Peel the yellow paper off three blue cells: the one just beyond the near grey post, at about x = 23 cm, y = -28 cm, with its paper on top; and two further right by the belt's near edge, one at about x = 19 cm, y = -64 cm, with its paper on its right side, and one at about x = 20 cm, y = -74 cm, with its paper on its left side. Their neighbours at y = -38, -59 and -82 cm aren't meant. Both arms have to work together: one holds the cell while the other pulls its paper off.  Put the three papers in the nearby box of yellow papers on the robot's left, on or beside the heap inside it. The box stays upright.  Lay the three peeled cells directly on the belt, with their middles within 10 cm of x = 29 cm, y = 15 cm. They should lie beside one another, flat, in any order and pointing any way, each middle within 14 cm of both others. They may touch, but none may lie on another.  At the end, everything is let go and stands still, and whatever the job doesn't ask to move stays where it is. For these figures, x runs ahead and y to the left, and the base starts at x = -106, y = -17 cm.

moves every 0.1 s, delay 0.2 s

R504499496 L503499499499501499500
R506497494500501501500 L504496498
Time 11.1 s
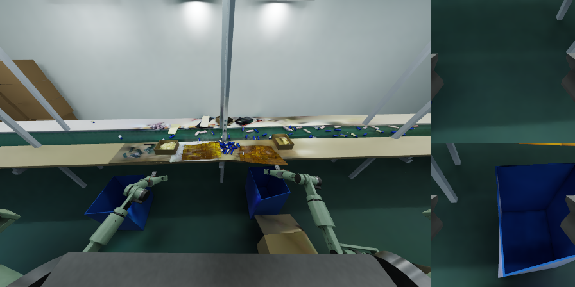C538 R610696408500569573600501500077e615649268 L395702397503566575600497499077e388651256 E500537

R518495485498502501500 L511493495498502498500
R527494477498502501500 L518491493496503497500
R537492468497503501494 L526489489494505496494e486497507
R544491462496504501494 L532486487493506494494e485496510
R548489460496504501492 L536484485492506493492
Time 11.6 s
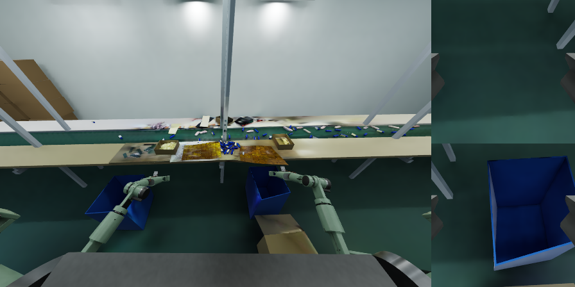C538 R621693398502571570600501496076e621649262 L404699393511571570599491494076e386650258 E500537

R549490459496504501500 L541482484491507493500
R549490458496504500500 L543481484491508492500
R549490459496504501500 L543481484491507492500
R549489459497504501495 L544482484491507492493
R549489459497504501495 L544481485491507492493e503495524
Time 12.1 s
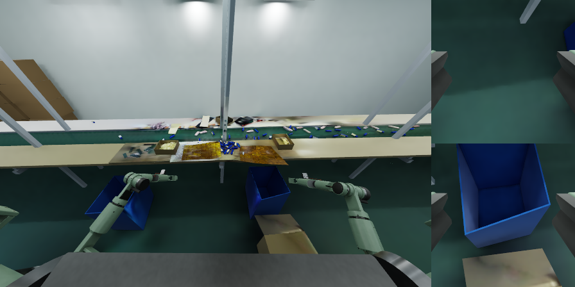C538 R648688376506576564599502489069e636645247 L425691384529579554596475485069e385648267 E500537

R548490458496504501494 L544481484491507492492e503495525
R549490459496504501500 L543481484491508492500
R549489459496504500500 L543481484491508492500
R549489459496504500500 L544481484491507492500
R549489459496504501494 L544482484491507492494
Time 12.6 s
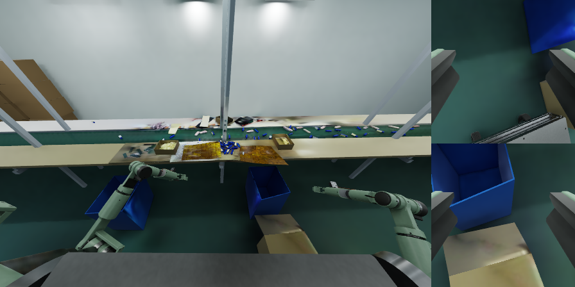C538 R674682354511581558598501481062e651637233 L449682375547582534588458478061e389646279 E500537

R549489459497504501494 L543482485491507492494
R549490459497504501493 L539483486492506493493
R548490459496504501500 L536484487493506493500e506492518
R543490464497504501500 L531487489494505494500e501493516
R538491468497503501500 L525489492495504495500
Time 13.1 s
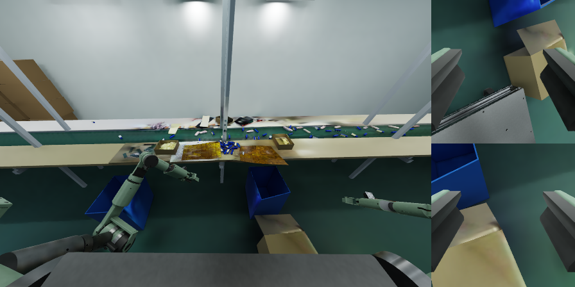C538 R700676332514585551597500474054e661626220 L471674366561578513578443477053e397643290 E500537

R530494475498503501500 L520491494496503496500
R524494480499502501500 L517492494497503497500
R515496487 L510495497498502498500
R509499492499501500500 L506497499e492497505
R503499498 L502498500e490498503
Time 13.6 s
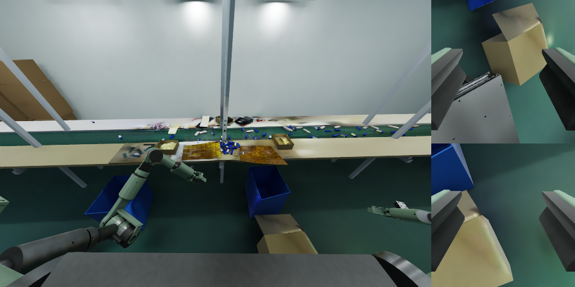C538 R715673320515587547595500470054e666619214 L481670362566575504573436476053e399641295 E500537

hold
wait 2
B505501502
B510501504
B514502505
B518503506
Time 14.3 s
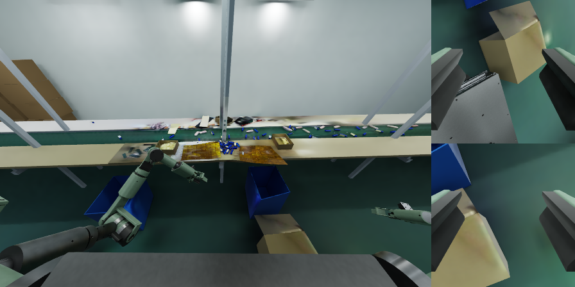C538 R716673320516587547595499470054e667618215 L482669362566575503573436476053e397640297 E500537

B519504506
B520504506
B520504506
B520503506
B520503507
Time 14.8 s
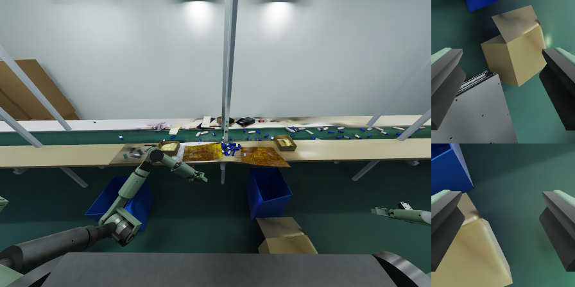C537 R714666316516587547595499470054e664612211 L479663360566575503573436476053e395633294 E500537

B520503507
B520504506
B520504506
B520504506
B520504506
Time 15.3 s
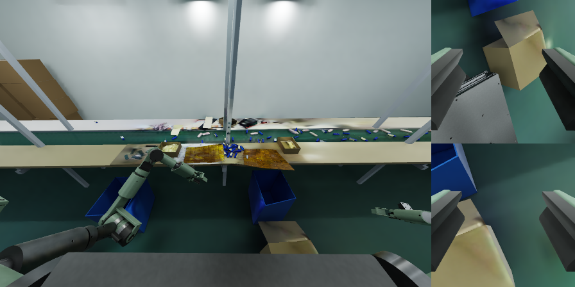C538 R715666323516587547595499470054e666612218 L481663367566575503573436476053e396634301 E500537

B520503507
B520503507
B520503506
B520504507
B520504506
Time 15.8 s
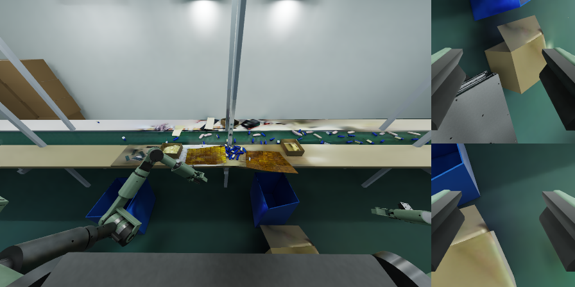C538 R707668319516587546595499469054e657613214 L473664364566575503573436476053e388635299 E500537

B520504506
B520504506
B520503506
B520503507
B521503507
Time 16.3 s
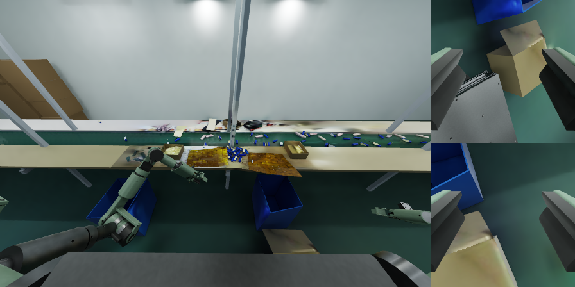C538 R712670318517587546595499468054e660616213 L478667365566575502573436475053e392637301 E500537

B521503506
B521504506
B520504506
B520504506
B520504507
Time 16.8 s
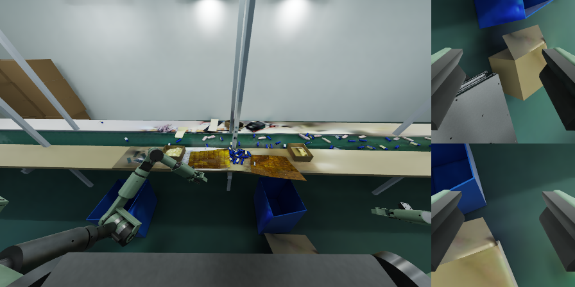C538 R713668320516587547595499469054e663613215 L479665365566575503573436476053e394635299 E500537

B520503507
B520503507
B520503506
B520504506
B520504506
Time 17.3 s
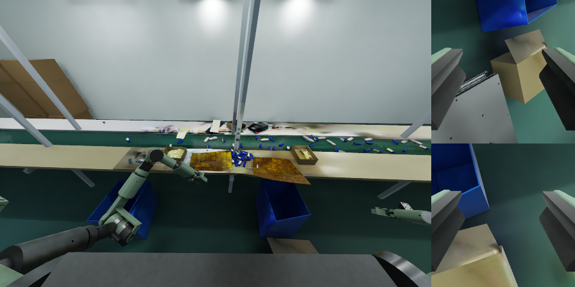C537 R707664320516587546595499469054e656609215 L473660366566575503573436475053e388631302 E500537

B520504506
B520503507
B520503507
B520503506
B520503506
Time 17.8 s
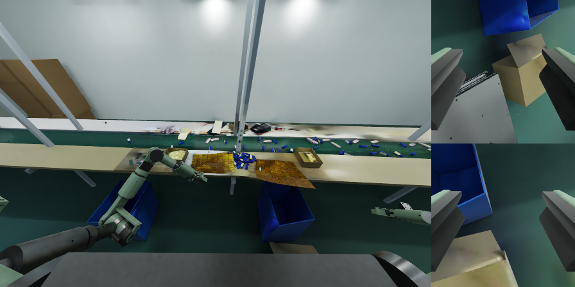C538 R710666322516587546595499469054e660611217 L476662367566575503573436476053e391633302 E500537

B520504506
B520504506
B520504507
B520503507
B520503506
